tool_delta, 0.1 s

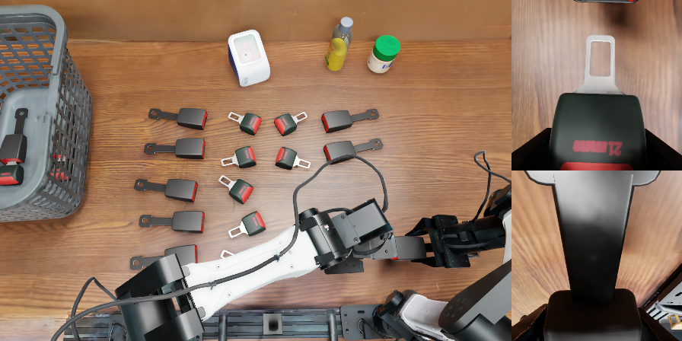R 349 790 123, -50 87 -4, 7 -1 -100, 49. L 199 765 116, 41 91 8, 6 6 -100, 51. Camera 888, 1 94 35, 100 -1 0

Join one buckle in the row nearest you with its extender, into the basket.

R491499501502497501480 L505502496500502501479
